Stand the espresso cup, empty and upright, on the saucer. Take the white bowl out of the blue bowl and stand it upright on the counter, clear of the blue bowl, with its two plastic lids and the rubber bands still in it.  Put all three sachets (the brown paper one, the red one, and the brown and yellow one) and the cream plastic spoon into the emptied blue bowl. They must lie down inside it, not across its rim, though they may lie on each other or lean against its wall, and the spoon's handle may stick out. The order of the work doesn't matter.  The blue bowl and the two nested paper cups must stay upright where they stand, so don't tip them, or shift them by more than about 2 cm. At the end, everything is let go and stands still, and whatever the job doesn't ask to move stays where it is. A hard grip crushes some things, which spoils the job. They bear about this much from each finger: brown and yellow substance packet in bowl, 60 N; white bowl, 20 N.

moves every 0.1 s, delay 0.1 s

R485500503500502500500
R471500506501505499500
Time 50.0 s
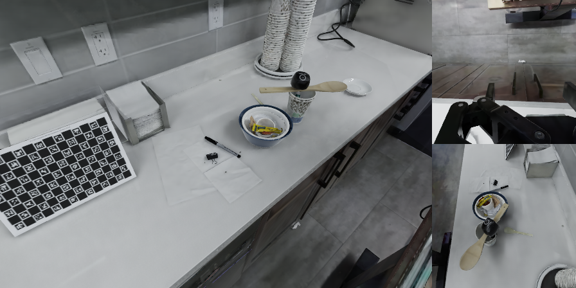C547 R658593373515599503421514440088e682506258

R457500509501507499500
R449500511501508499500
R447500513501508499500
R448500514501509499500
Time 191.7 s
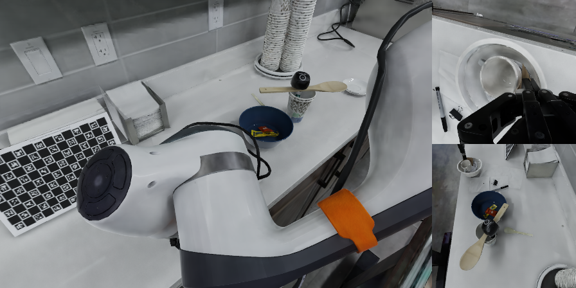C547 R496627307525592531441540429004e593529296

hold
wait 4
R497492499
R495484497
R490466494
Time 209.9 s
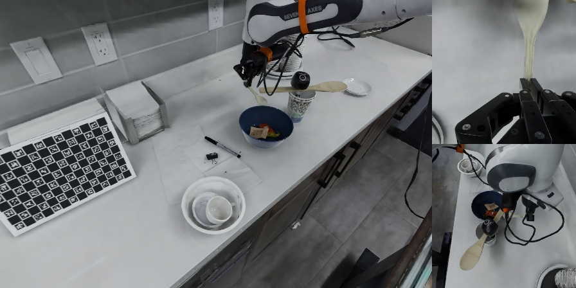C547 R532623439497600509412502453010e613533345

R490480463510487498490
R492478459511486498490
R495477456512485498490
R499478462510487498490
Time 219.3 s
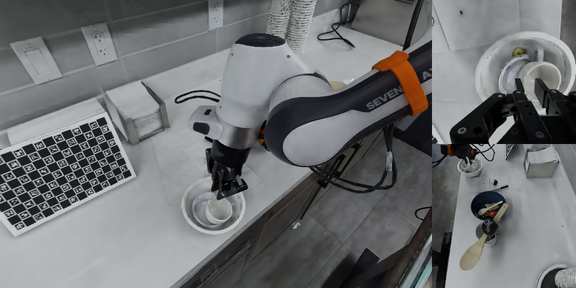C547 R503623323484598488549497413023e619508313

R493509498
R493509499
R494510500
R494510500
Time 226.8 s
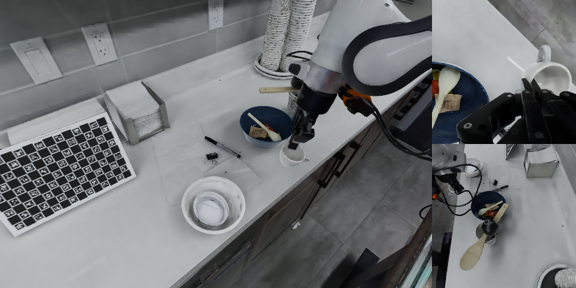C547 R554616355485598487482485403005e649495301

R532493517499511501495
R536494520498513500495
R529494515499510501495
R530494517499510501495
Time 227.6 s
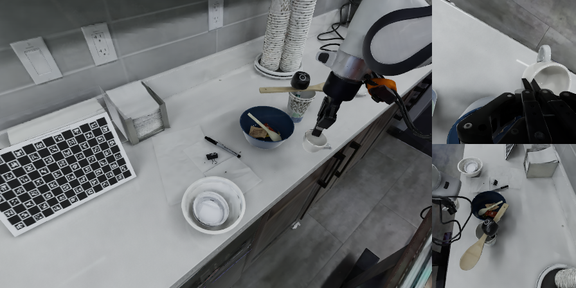C547 R574616367485598487462482409005e655494299

R530495520500507500495
R535496524500507500495
R528496519500505500495
R531496521500504500495
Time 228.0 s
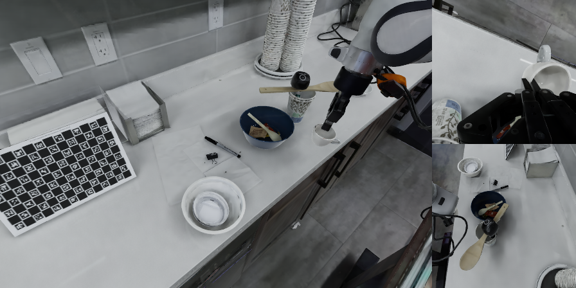C547 R583616373484598486453480414005e656494299

R533496523501504500495
R538496527501505499495
R531496521501503499495
R532496522501503499495
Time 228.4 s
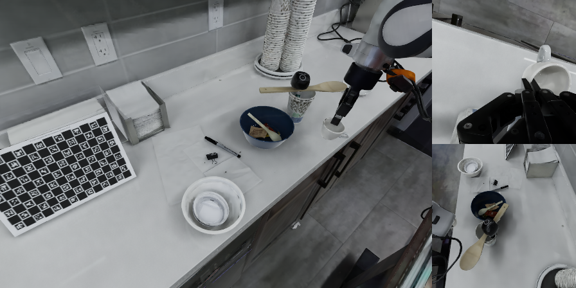C547 R593616380484598486447479418005e658494300

R532496524501504499495
R537497528500505499495
R529496524500503499495
R530496526500503499495
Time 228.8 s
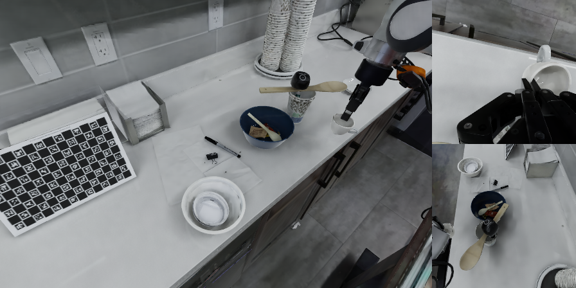C547 R603617385484598486440479422005e659494300

R530497529500504499495
R534498533500505499495
R527499528500503499495
R529500530500503498495
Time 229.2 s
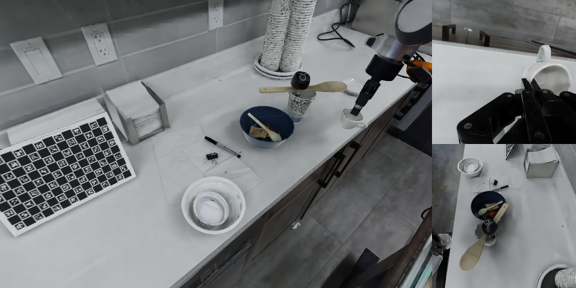C547 R613617391483598486435478427005e660494302

R530500532500503498495
R534500536499504498495
R527499530499503498495
R527500534500502498495
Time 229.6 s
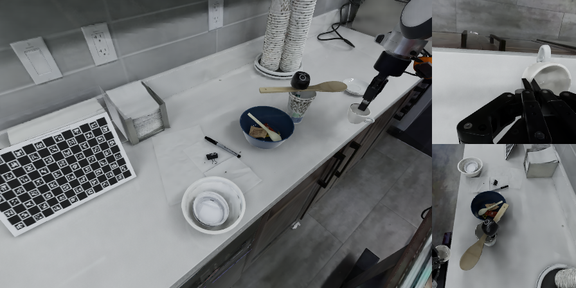C547 R622617398483598486430478432005e660495305

R526500537500501498495
R529500542500501499495
R523500535
R521501539
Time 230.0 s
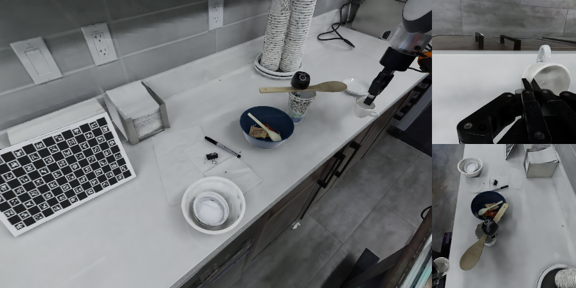C547 R630617405483598486426478436005e659496311

R519501542
R519501548
R514501541
R514502543
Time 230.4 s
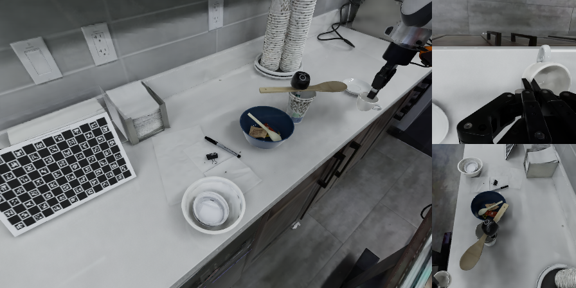C547 R637618415484598486425479437005e657497318

R514502546
R515502551
R511501543
R512502544
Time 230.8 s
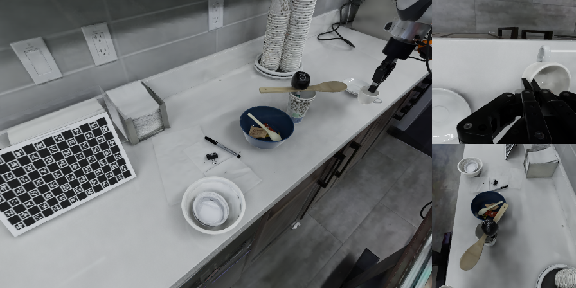C547 R643618425485598486425480436005e656500326

R512503546
R514502551
R511502543
R512503545
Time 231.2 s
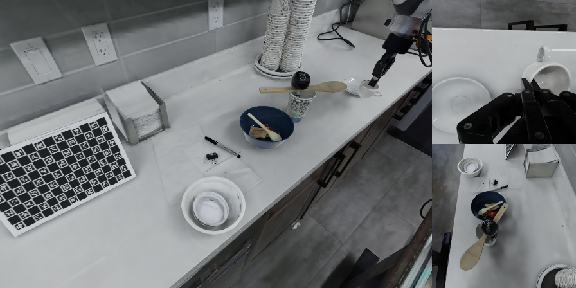C547 R648618435485598486425480437005e655505334

R512503547
R514503552
R511503544
R512504545
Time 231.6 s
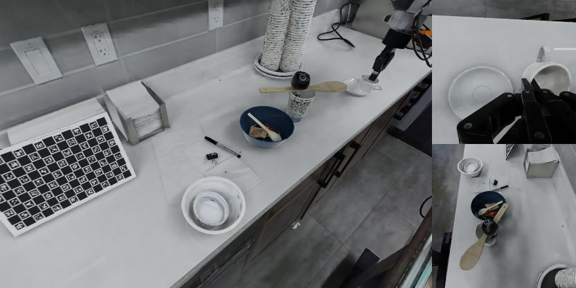C547 R654619445485598486425480437005e655510343

R510504543
R510504543501498502495
R508504541501498502495
R505504534501497502495
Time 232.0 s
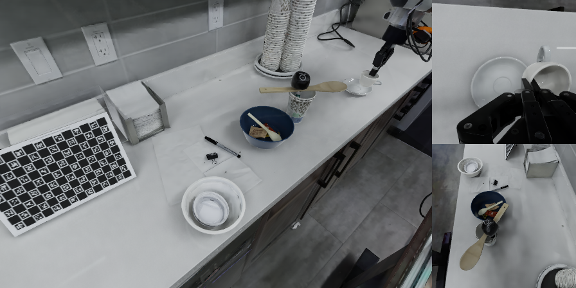C547 R659620455486598486425480437005e656516350

R501508526501497502495
R498511519501497502495
R496512515501497502495
R496512512501497503495
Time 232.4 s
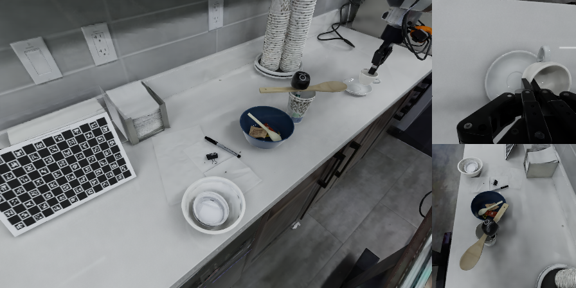C547 R661622460486598485425480437005e656521355

R496511512501497503495
R496510511501498503495
R496510512502498503495
R495509511502498503495
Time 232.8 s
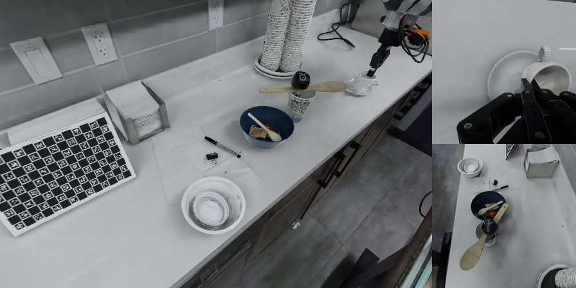C547 R661625461486598484425480437005e656523357

R495506511502498503495
R495504511502498503495
R495502511503498503495
R495502510502497503495
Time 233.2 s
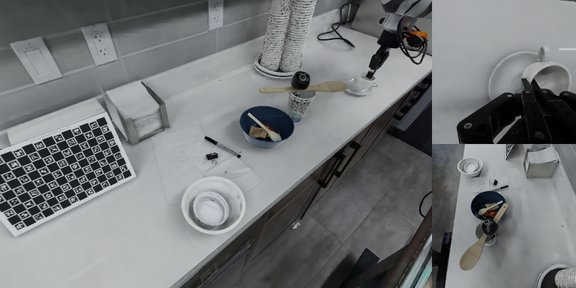C547 R662626461486598484425479437005e656525358

R494502510502497503495
R494502510502498503495
R495502508502498502495
R497502506
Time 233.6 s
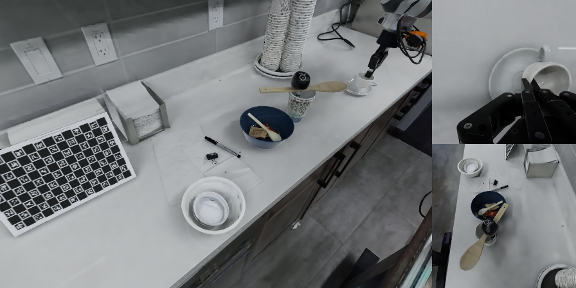C547 R661626462485598485426479436005e656525358

R499501504
R499500502
hold
hold
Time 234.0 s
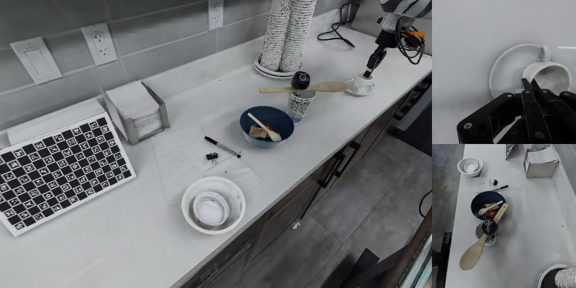C547 R660627463484598485427479435005e657526359

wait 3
R500503502
R499506506
R499508509
R499509511
R499509511
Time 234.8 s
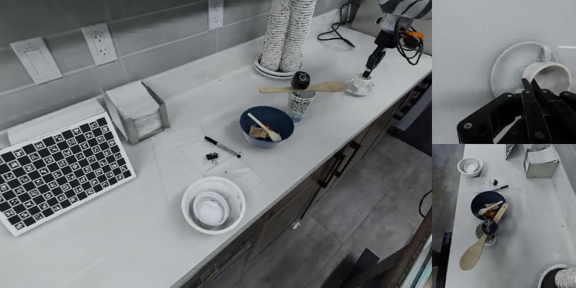C547 R660628465485598486427479435005e657527360

R499509508
R500509506
R500507504
R500506503
